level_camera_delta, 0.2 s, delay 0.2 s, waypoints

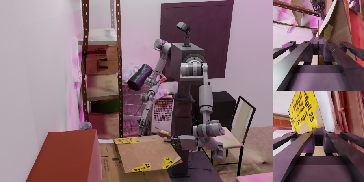R 25 961 1649, -30 55 -78, 10 83 54, 0. L 205 894 1435, -88 20 43, 25 97 6, 2. Camera 1060, 0 34 94, 100 0 0

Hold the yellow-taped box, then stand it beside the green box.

R500498502501499500500 L500475510501500500498
